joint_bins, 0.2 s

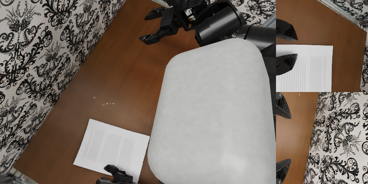R joints 20 -6 -28 -153 18 71 60, 367 -335 226, 76 23 -60, 25 -97 -4, 92. L joints 54 10 -1 -144 30 41 33, 220 246 44, 60 15 -78, 25 -97 0, 31. Camera 163 54 886, 12 -22 -97, -87 -49 0

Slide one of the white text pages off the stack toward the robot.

128 128 128 128 128 128 128 255 127 130 126 132 129 125 129 82
